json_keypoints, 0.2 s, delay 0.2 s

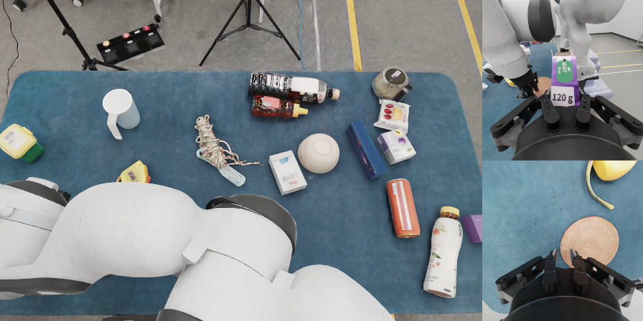R 253 423 39, -5 -7 -100, -22 -97 8, 30. L 120 551 201, -9 -85 -52, -99 10 0, 52. Camera 160 0 844, 36 1 -93, 5 -100 1
{"right": {"points": [258.1, 431.6, 158.8, 258.0, 446.9, 37.2, 247.0, 398.3, 41.3]}, "left": {"points": [131.0, 653.2, 263.2, 84.5, 554.6, 201.5, 156.3, 547.4, 201.2]}}

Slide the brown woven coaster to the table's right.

{"right": {"points": [257.9, 437.4, 142.3, 261.4, 453.6, 20.9, 250.8, 405.1, 24.3]}, "left": {"points": [130.9, 653.1, 263.5, 104.3, 552.6, 201.4, 136.6, 549.4, 201.2]}}
